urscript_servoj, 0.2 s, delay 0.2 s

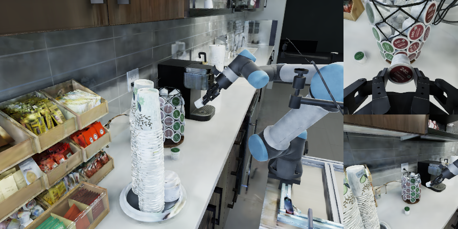R joints -222 -126 136 -122 -55 -55, 411 -1 227, 61 22 -76, 34 -94 0, 44. Camera 66 1139 645, 39 -84 -39, -91 -42 0
servoj([-3.8766, -2.1937, 2.3704, -2.1276, -0.9603, -0.9641])
rq_move(123)

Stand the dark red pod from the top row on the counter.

servoj([-3.7823, -2.1281, 2.3242, -2.0539, -1.1665, -0.9391])
rq_move(154)
